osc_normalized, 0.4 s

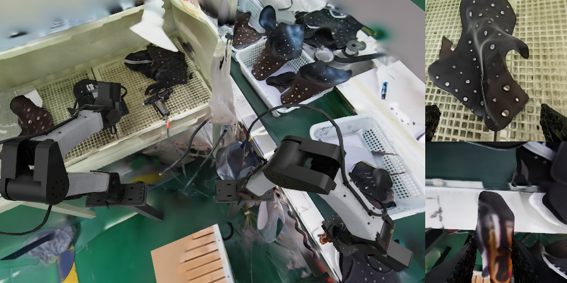R -154 -490 117, 8 -14 -99, -91 -42 -1, 35. L 307 286 160, 55 50 -67, 51 -84 -21, 93. Camera -174 -110 880, 42 -1 -91, -4 -100 0

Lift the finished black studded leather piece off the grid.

[0.007, -0.006, 0.071, 0.000, 0.000, 0.000, 1.00, 0.046, -0.060, -0.006, 0.061, 0.064, -0.026, -1.00]
